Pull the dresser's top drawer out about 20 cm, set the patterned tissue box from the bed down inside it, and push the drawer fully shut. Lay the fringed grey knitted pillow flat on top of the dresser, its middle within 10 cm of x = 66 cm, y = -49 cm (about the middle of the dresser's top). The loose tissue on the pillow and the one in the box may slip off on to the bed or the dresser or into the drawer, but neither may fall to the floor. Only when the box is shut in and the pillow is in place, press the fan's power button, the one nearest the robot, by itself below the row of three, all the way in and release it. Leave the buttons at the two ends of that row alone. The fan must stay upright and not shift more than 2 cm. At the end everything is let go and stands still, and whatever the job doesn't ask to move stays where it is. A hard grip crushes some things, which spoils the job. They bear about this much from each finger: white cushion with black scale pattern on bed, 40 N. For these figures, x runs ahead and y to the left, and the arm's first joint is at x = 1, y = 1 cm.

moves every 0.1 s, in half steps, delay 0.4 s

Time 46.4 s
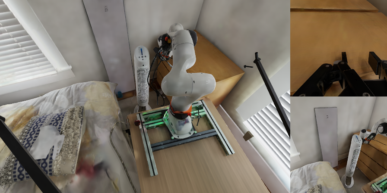C555 R554732558526582551448467579043e545616433

R497502496
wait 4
R496498499
R496498499
hold
R473460489500500500532
R449420479500500500532
R448382474497500507540
R456358464494500511535
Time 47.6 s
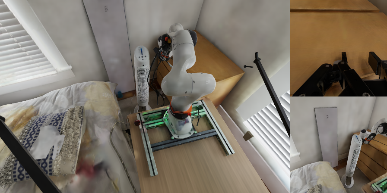C555 R554733557527582551448468579043e545615433

R477342456491500516526
R492338449487498519518
R499340445486498521509
R497344442486496521500
R490348441486496523500
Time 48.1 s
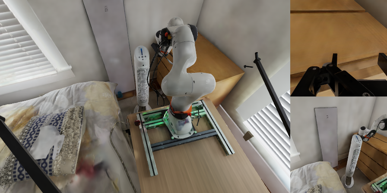C555 R547718559524582552450464579075e544605431

R486352442486494523500
R485352442486494521500
R485354444488494521500
R485354446488494521500
R486356448488494521500
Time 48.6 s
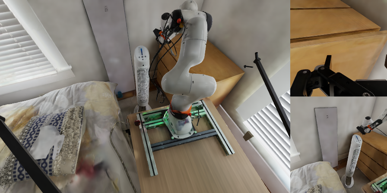C555 R547688556514586549455461581089e553583423

R486356452490494522500
R487356454490494522500
R488358458490494522500
R488356462490494522500
R486354468492494522500
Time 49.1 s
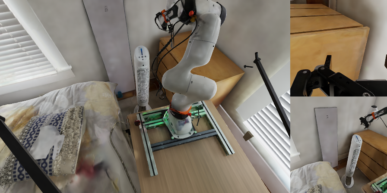C555 R546658552503589545460460582089e560569412

R484352472492494522500
R484398481495494517500
R485444487496492513500
R484486493498492509500
R485504495497494507500
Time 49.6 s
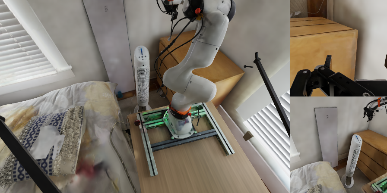C555 R546630547491591541466459584089e561560402

R485506497499494506500
R485504497499494506500
R489504498499494506500
R493504497
R498502498
